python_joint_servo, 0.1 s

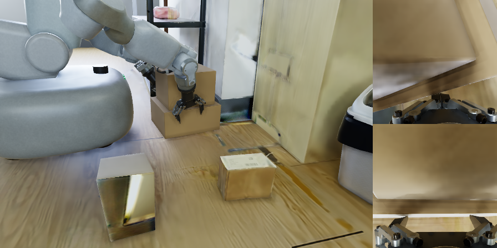R joints -33 48 -28 79 -17 -10 -43, 447 -156 80, 21 38 -90, 96 11 27, 97. L joints 63 -66 10 -92 64 23 35, 416 71 86, 57 -20 -79, -78 18 -61, 0. Camera 159 -1120 507, 25 88 -41, 96 -27 1
right.servo_j([-0.582, 0.840, -0.493, 1.375, -0.292, -0.182, -0.755])
right.gripper.move(0.097)
left.servo_j([1.098, -1.155, 0.167, -1.600, 1.124, 0.400, 0.613])
left.gripper.move(0.000)

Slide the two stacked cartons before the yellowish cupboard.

right.servo_j([-0.588, 0.847, -0.494, 1.382, -0.290, -0.182, -0.751])
left.servo_j([1.091, -1.184, 0.177, -1.592, 1.137, 0.399, 0.620])
